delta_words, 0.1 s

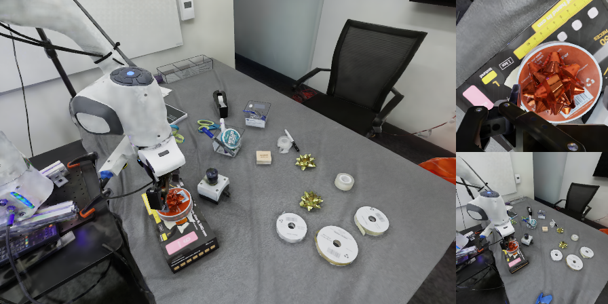R -176 514 391, 0 100 -1, 17 1 98, 88. Camera 622, -3 67 74, 100 4 0

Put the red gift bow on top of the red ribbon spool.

R left 1 up 17 away 1 tipaway 0
